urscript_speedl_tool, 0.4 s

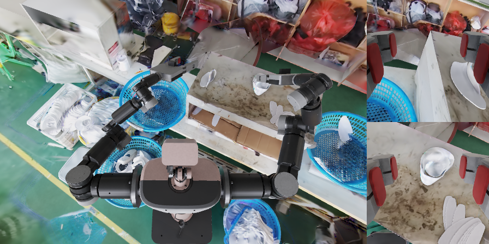R 455 831 709, 0 74 67, 100 0 0, 106. L 26 905 896, 55 37 75, 83 -23 -50, 106. Camera 1028, 0 88 47, 100 0 0

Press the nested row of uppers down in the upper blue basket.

speedl(in_tool([0.000, 0.000, 0.000, 0.00, 0.00, 0.00]), a=5) # right
rq_move(1) # right
speedl(in_tool([-0.075, -0.119, 0.031, 0.13, -0.02, -0.04]), a=5) # left
rq_move(1) # left
